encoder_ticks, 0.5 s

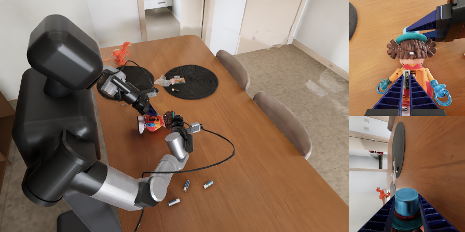R joints -46 -15 49 -65 -99 20 -78, 455 170 69, 44 83 -34, 1 -38 -92, 46. L joints 3 68 -21 -140 24 54 48, 344 228 96, 63 -23 -74, -33 -94 0, 13. Camera 147 -581 931, 24 65 -72, 93 -36 -1
1530,1878,2602,1311,925,2273,1166,46,2085,2817,1814,461,2326,2664,2598,13

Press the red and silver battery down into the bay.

1529,1878,2602,1311,925,2273,1166,37,2085,2822,1815,464,2332,2655,2602,28
